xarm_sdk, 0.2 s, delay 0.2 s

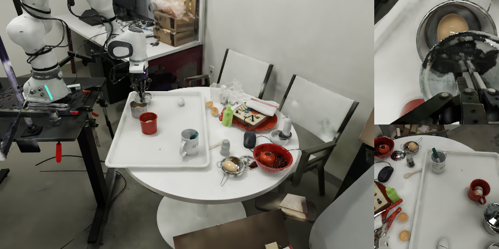R 435 26 129, -2 1 -100, 73 68 -1, 3. Camera 644 -1200 828, 2 81 -59, 100 -2 0
arm.set_servo_cartesian([434.6, 26.4, 128.7, -179.6, -0.9, 133.0])
arm.set_gripper_position(30)

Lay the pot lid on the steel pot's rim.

arm.set_servo_cartesian([422.6, 33.0, 118.4, -179.7, -1.0, 133.0])
arm.set_gripper_position(0)
